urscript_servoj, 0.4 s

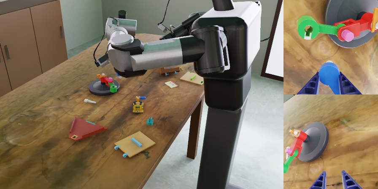R joints -2 -72 10 -138 -37 39 -17, 413 -196 161, 77 38 -51, 5 -84 -55, 22. L joints -78 49 -57 -94 76 74 -32, 463 44 141, 27 -24 -93, 82 -46 35, 26. Camera -241 1130 788, 40 -76 -51, -88 -47 0
servoj([-0.0333, -1.2525, 0.1830, -2.4100, -0.6494, 0.6743, -0.2972]) # right
rq_move(201) # right
servoj([-1.3627, 0.8537, -1.0022, -1.6450, 1.3338, 1.2955, -0.5651]) # left
rq_move(191) # left

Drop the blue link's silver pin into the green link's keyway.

servoj([-0.0325, -1.2527, 0.1828, -2.4100, -0.6494, 0.6739, -0.2960]) # right
rq_move(200) # right
servoj([-1.4367, 0.8300, -1.0589, -1.5987, 1.3279, 1.3640, -0.3113]) # left
rq_move(255) # left
